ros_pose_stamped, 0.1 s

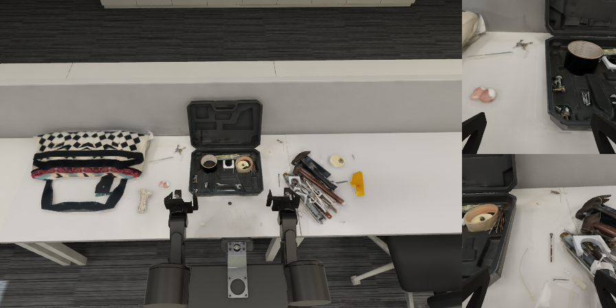R 446 -225 103, 94 0 -35, -1 -100 -4, 99. L 444 229 102, 93 0 -36, 1 -100 2, 99. Camera -128 25 1306, 55 -2 -84, -2 -100 1
right_pose: {position: {x: 0.4461, y: -0.2254, z: 0.1029}, orientation: {x: -0.823, y: 0.017, z: -0.568, w: 0.014}}
right_gripper: {position: 0.0991}
left_pose: {position: {x: 0.4440, y: 0.2290, z: 0.1019}, orientation: {x: 0.823, y: 0.007, z: 0.567, w: 0.005}}
left_gripper: {position: 0.0989}

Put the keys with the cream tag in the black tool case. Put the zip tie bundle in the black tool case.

right_pose: {position: {x: 0.4443, y: -0.2253, z: 0.1038}, orientation: {x: -0.827, y: 0.006, z: -0.561, w: 0.012}}
left_pose: {position: {x: 0.4433, y: 0.2331, z: 0.1035}, orientation: {x: 0.832, y: 0.005, z: 0.554, w: 0.004}}
